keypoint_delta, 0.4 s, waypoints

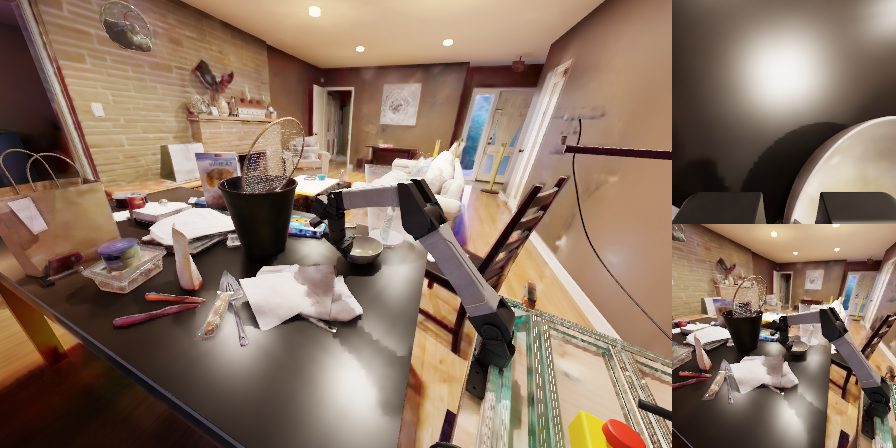R 58 448 720, 9 90 42, 73 -35 58, 6. Camera 486, 2 40 91, 100 -4 0

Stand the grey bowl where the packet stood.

R518433334478495508463499507
